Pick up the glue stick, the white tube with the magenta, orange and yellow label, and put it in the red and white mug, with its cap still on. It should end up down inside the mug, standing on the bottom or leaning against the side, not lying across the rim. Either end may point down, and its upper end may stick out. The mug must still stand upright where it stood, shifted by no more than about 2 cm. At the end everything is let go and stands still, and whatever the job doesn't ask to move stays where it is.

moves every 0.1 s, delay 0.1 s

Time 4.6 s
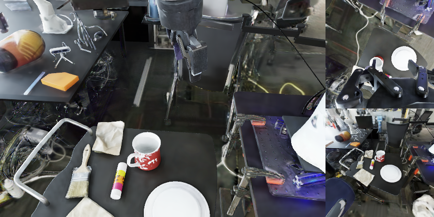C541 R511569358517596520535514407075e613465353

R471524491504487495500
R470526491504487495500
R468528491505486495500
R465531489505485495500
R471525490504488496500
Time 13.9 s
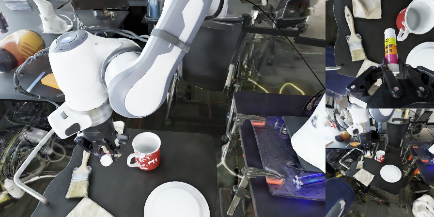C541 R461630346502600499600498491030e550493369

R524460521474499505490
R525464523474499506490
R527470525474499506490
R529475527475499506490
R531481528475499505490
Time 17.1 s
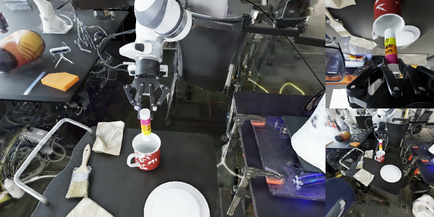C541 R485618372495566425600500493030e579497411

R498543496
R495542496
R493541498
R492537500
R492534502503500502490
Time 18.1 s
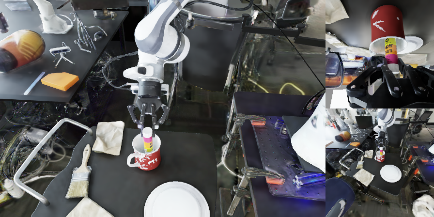C541 R486636370495565424600498493030e572508416

R494519502504500501490
R494519502504500501490
R495517502503500501490
R495514502503499502490
R495511502503499502490
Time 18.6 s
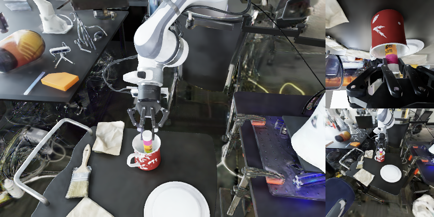C541 R486640370496565424600498493030e571510416

R495510503503499501490
R496509502504500501490
R496508502504500501490
R497507501
R498505500
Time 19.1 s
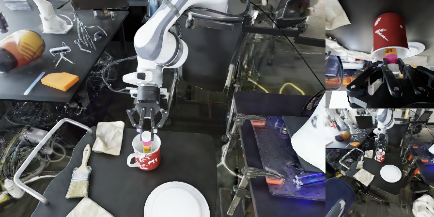C541 R485641370495566425600500493030e571511417

R499502499
hold
hold
hold
R501499500500500500516
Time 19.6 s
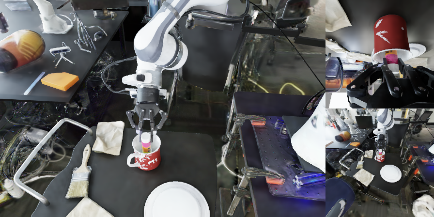C541 R484643370495567426600500493030e570512417

R501499500500500500516
R501499500500500500516
R501499500500500500509
hold
hold
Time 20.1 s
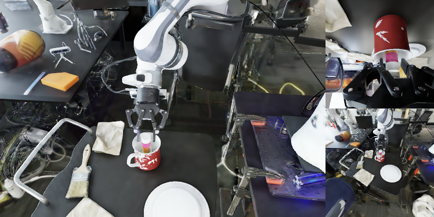C541 R484643370495567426600500493046e571511417

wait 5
R501486507
R502473515
R503454526500500500514
R507439534499499499514
R508450528499499499511
R507466518
R506482505
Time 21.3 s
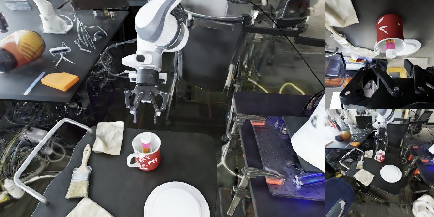C541 R484630380494568427600501492060e576505416

R504491496497499498500
R503494494497499498500
R502495496
R500497499
R499498500
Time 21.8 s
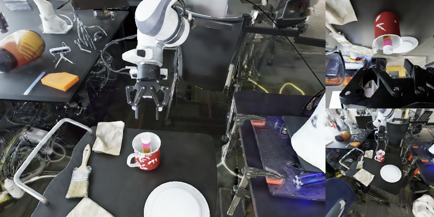C541 R485627380495567426600500493060e577503415

R499498502
R499499502
R499500503
R500501503
R500501502
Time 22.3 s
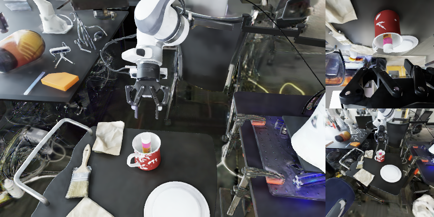C541 R485626379496567426600499493060e577502414

hold
hold
hold
hold
hold
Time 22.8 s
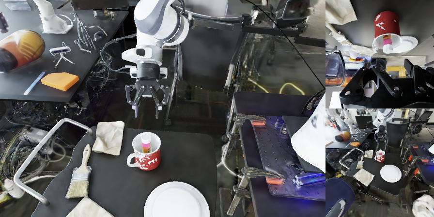C541 R485626380496567426600499493060e577502414

hold
hold
hold
hold
hold
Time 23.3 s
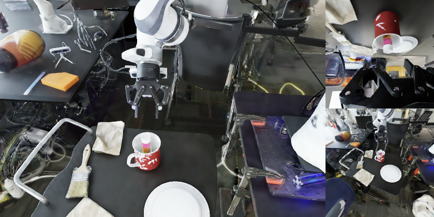C541 R485626380496567426600499494060e577502414

hold
hold
hold
hold
hold
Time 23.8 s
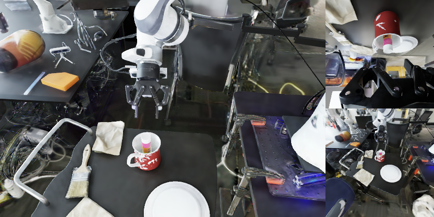C541 R485626380496567426600499494060e577502414

done
